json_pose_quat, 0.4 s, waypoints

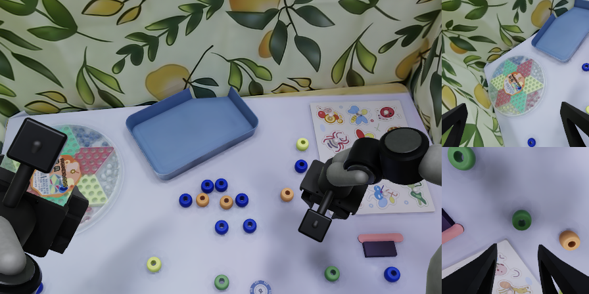R 315 -188 83, -4 1 -100, 60 80 -2, 39. L 282 239 368, 80 -2 -59, -34 -83 -43, 89. Camera 12 48 827, 53 -7 -85, -13 -99 0
{"right": {"position": [0.315, -0.188, 0.083], "rotation": [0.023, -0.319, -0.947, 0.000], "gripper": 0.039}, "left": {"position": [0.282, 0.239, 0.368], "rotation": [0.120, -0.853, 0.263, -0.434], "gripper": 0.089}}

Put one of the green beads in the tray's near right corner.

{"right": {"position": [0.314, -0.183, 0.051], "rotation": [0.001, -0.345, -0.939, -0.005], "gripper": 0.040}}
